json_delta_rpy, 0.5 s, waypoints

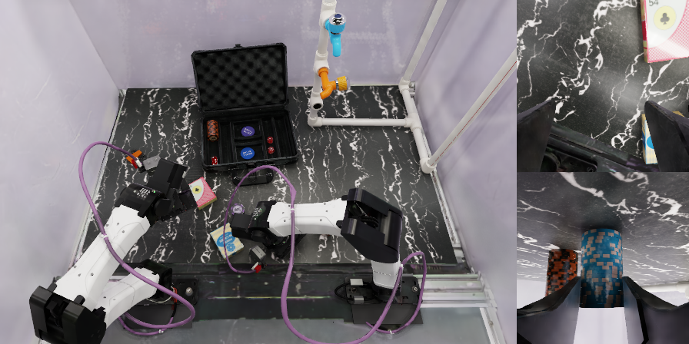R 169 -77 51, 28 -32 -90, 75 67 0, 40. L 195 276 127, 49 23 -84, 44 -90 0, 88. Camera -177 18 954, 51 2 -86, 0 -100 -2

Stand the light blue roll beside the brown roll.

{"right": {"position": {"x": 0.5, "y": 2.2, "z": -5.6}, "rotation": {"roll": 0.0, "pitch": 0.4, "yaw": 0.0}, "grip": 0.00}, "left": {"position": {"x": 0.0, "y": 0.1, "z": -0.2}, "grip": 0.97}}
